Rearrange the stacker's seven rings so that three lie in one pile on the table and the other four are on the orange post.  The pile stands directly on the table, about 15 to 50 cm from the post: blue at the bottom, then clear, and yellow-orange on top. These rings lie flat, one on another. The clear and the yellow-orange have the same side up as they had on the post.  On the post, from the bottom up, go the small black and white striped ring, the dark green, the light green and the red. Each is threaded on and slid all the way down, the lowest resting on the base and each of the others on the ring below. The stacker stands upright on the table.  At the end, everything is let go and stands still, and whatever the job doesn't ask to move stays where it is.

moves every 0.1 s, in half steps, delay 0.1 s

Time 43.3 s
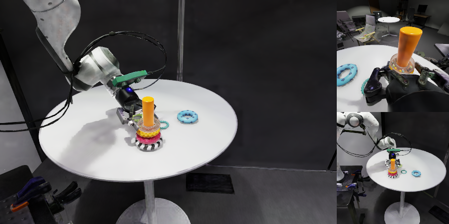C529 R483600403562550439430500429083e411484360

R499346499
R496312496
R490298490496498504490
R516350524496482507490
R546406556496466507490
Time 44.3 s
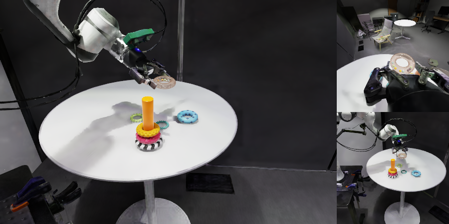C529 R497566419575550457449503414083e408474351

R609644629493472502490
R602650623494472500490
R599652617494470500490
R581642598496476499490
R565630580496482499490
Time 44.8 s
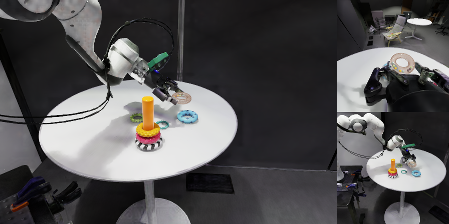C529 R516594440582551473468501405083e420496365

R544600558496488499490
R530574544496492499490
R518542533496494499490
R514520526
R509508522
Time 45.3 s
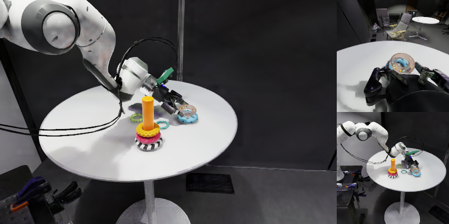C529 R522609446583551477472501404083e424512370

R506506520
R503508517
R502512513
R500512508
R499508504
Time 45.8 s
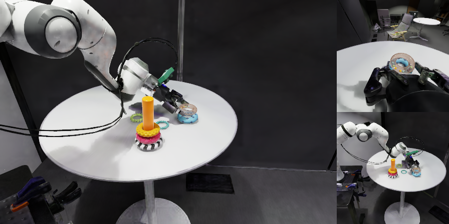C529 R523610449583550478474500403083e424514371

hold
hold
R501496496
R500496494
R498498496
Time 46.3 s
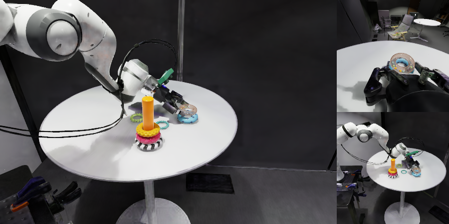C529 R523610449584549478475499403083e424516372

R496500496
R496500496
R496500496
R496500496
R497498497
R497498497
R497498497
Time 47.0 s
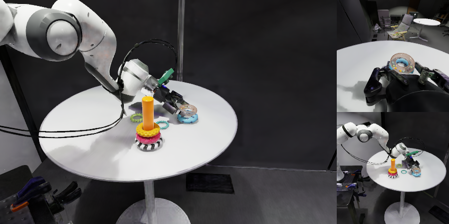C529 R523610449584550477474499403083e424516372

R497498497
R497498497
R497498497
R497498497
R497498497
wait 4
R500508500
R503516500
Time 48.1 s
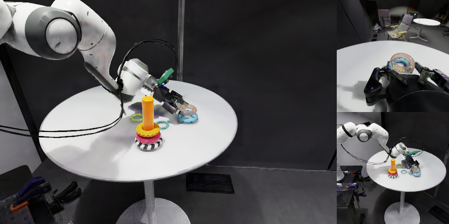C529 R523610449584550477474499403083e424515372

R503518500
R504516501
R504514504
R504512504
R506512505
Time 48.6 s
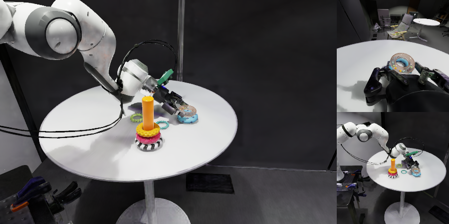C529 R522611448583550477474498403083e424515372

R506512505
R506512505503500500514
R506512505
R506510505
R506506505
R506502505
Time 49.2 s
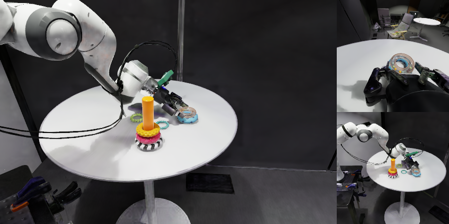C529 R522612448583551477475498403084e424515372

R506500505
R504500504
hold
hold
hold
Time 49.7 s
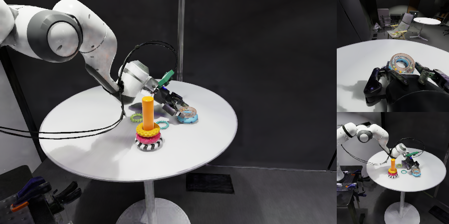C529 R523612449583551478474500403084e424516372

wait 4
R473492505
R448482512501502499500
R435474508518522489500
R432464497536542482500
R426456474547558476500
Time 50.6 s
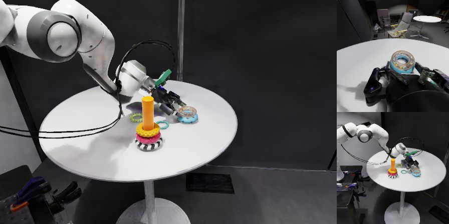C529 R519612451583550477470506405084e422516373

R422450460556566473500
R415446442557570471500
R406444431557570471500
R395442416557570471500
R388442406557570471500
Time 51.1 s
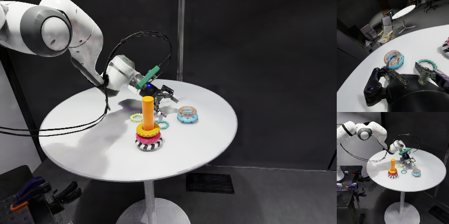C529 R505608447579548463441545433084e416513375

R383442396557570471460
R382442389557570471460
R383444385557570471460
R386446382557570471460
R397452385557570471468
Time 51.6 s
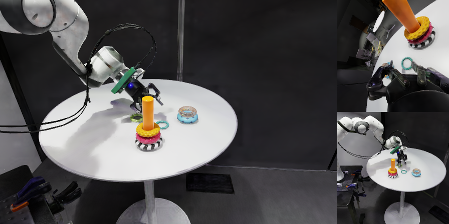C529 R487603435568554451433573487060e410501373

R406456387557570471477
R424464399549562474486
R439470413542552479494
R457482426528534488500
R472490433517520494500
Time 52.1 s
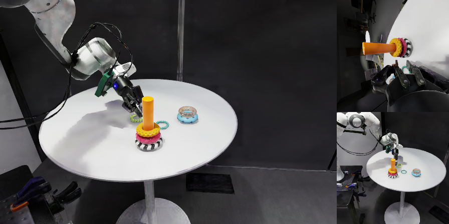C529 R474600423557561446451579537032e407489366

R483490443507510498500
R486490454503506500500
R487486464
R488484469
R488482472
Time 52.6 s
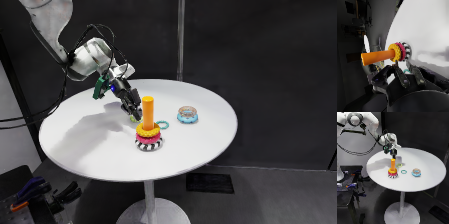C529 R473601418556563446456578544032e406485364

R488482472
R488484475
R491488480
R494494489
R497500494
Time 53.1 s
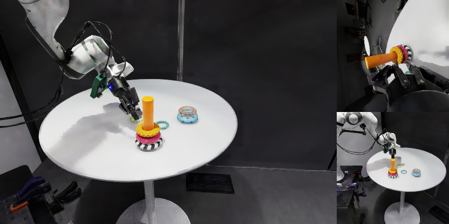C529 R472598415555563445456578545032e405482361

hold
R502504504
R502504504
R503502506
R503502506
R503502506
R503502506
R502502507
R502502507
R503504506
R502504504
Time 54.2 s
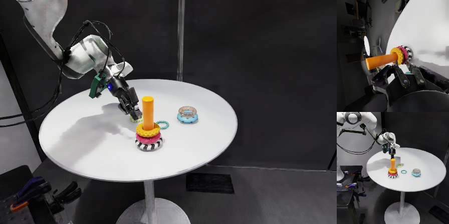C529 R471598414555563445455578545032e405482361

R503504503
hold
hold
hold
hold
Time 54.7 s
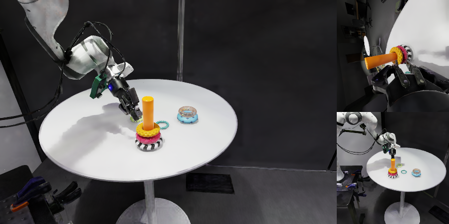C529 R471599415555563445456578545032e405482361

hold
R500496497
R509514481
R520532467
R523536464
R523538467
R518526478
R512514487
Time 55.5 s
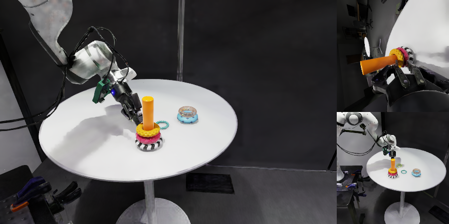C529 R474603411554563443456578544032e407484362

R507506493
R504504496
R504502496
R504502496
R503502494
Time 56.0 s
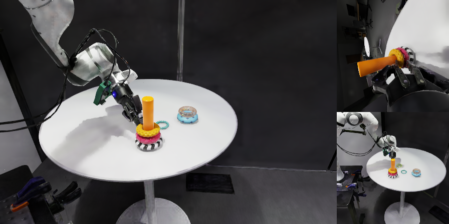C529 R475604410554563444455578544032e407484362

R501500493
R498496496
R498494496
R497494497
R499496499500500500493
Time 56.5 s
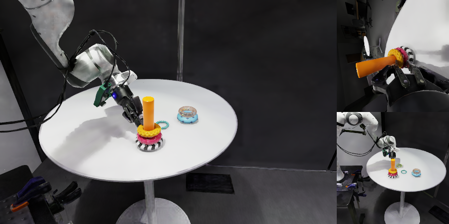C529 R476605410555563445456578544032e407484362

R497496500500500500493
R499498501500500500495
hold
hold
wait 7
R501500501497500500475
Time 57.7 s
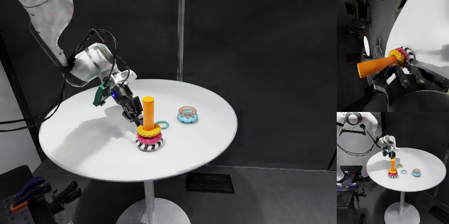C529 R475604410555563445455578545025e407483361

R501500501497500500475
R501500501497500500477
R501500501499500501486
R501500501499500501487
R501500501499500501487
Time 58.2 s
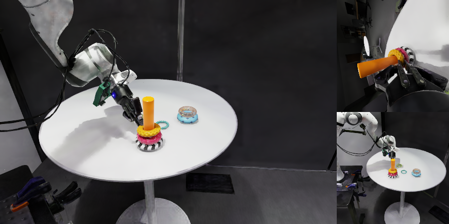C529 R475604410555563445455578545013e407483361

R501500501499500501487
R501500501
R501500501
R500502500
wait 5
R499478501
R500452503
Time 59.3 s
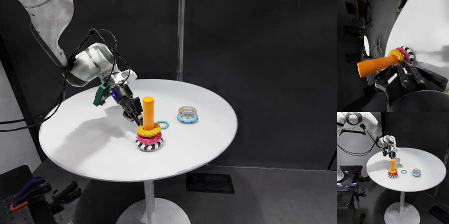C529 R476604410555563445455578544013e407483361

R500400503
R499354501
R496318499
R491300495
R506320511504484501490
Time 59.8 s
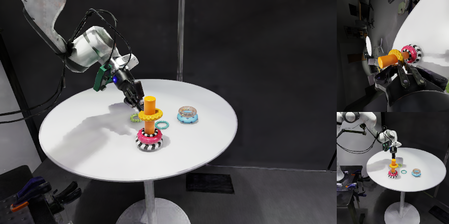C529 R478585411555562444456579543013e405478356

R524350528504470504490
R556426560504462504490
R586490589503458503490
R607548611504458501490
R617584621504460501490
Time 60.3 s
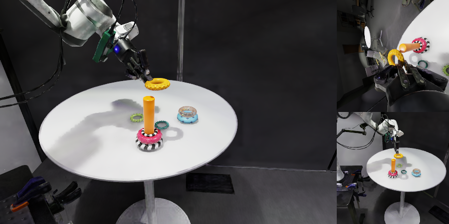C529 R485564420561565455446576537013e403471349

R617606626503462500490
R615614629503464500490
R609620627503462500490
R602624625503462500490
R583616605503468500490
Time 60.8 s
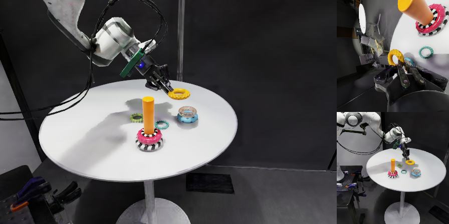C529 R502581437567567469438574526013e413484360

R565606586504474498490
R542580564503482497490
R526554549504486496490
R515526539504488496490
R511504532504490496490
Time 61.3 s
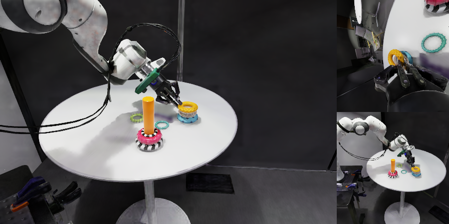C529 R513603448569569476434573518013e420501368

R508494527504492496490
R505490524504492496490
R505494521504492496490
R503496520503492497490
R502498516503494497490
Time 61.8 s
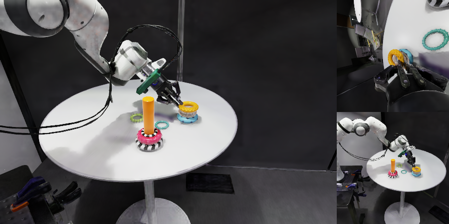C529 R514603450570568478434573518013e421503369

R502498510
R500500506
hold
hold
hold
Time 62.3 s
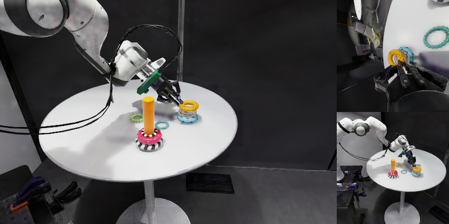C529 R514603451571568481434574517013e421503369

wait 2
R497508500
R496516499
R496516499
R497514500
R499508501
hold
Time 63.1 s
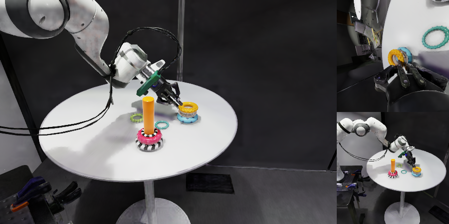C529 R514605451571568481434573517013e421504369

hold
hold
R500500500501500499526
R500500500501500499526
R500500500500500500526
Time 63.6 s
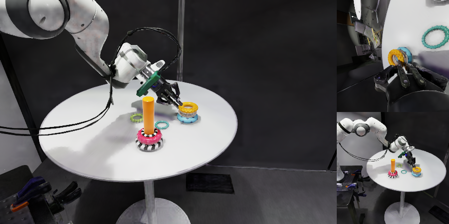C529 R514605451571568481434574517013e421504369

R499502499500500500517
R499502499500500500509
hold
hold
hold
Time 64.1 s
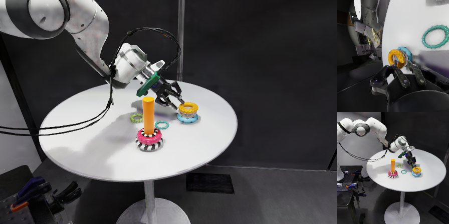C529 R514605452571567481435574517039e420504369

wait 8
R480480503
R459462508
R446452499476492511500
R437446482453484519500
R425454446432476529500
R414462422423474535500
R402474394419472539540
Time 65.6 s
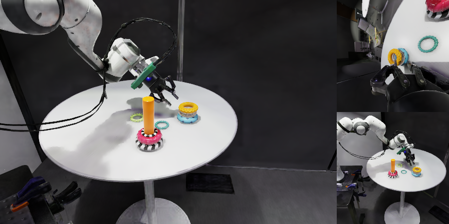C529 R506599451570567474430571496039e417501370

R391482373416470540540
R385488357415470541540
R382488348415470541535
R389490347415470541527
R397490349415470541518
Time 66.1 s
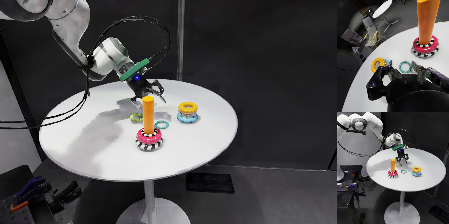C529 R490600432564561453424542451070e413495368

R419490373425474536510
R438490396436478533500
R462490421457486523500
R478488438475492515500
R486482457486496509500
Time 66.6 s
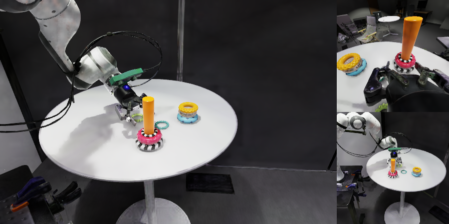C529 R479603413562551440429506430084e410491366

R492476471490498507500
R494474480495500506500
R495474485495500506500
R494476486496500504500
R494478486496500504500
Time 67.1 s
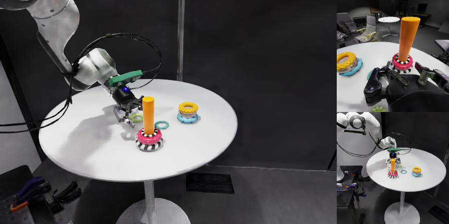C529 R478603411562550439429502429084e410489365

R493482488
R493486490
R493494493
R493500496
R494504497
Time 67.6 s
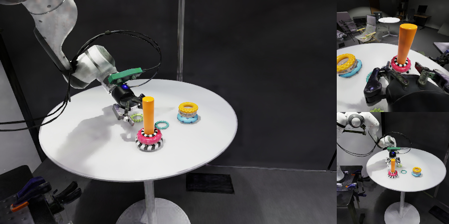C529 R478600409562549439430500429084e410487364

R497506500
R497504500
R499504501
R500504503
R500502503
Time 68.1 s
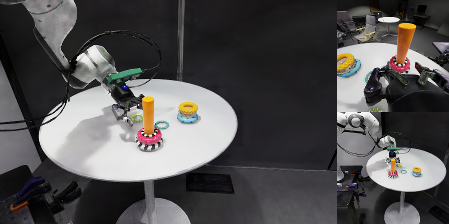C529 R477600408561550439429500429084e410487364

R502502504
R514508488500500500489
R527514474500500500489
R538526462500500500491
R545536455
